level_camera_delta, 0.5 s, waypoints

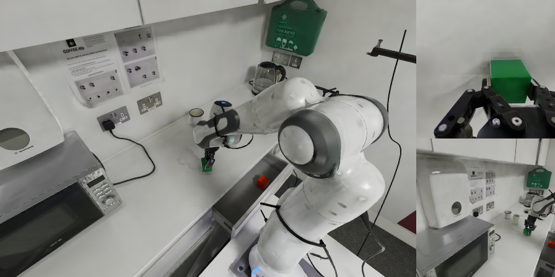R -11 725 620, -20 98 -5, 11 -3 -99, 51. Camera 770, 0 67 74, 100 1 0

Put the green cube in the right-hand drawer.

R526417506502500501460
